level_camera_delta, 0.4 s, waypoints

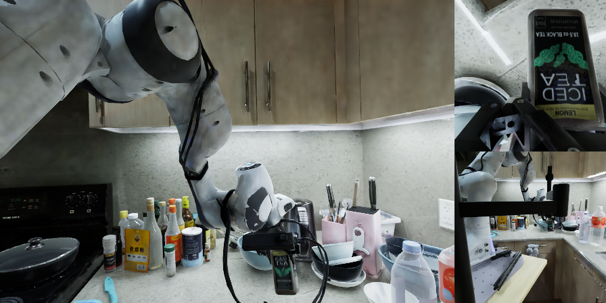R 164 345 690, 32 89 32, -91 19 37, 62. Camera 477, 0 0 100, 100 2 0

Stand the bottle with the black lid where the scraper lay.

R552495524542524497460
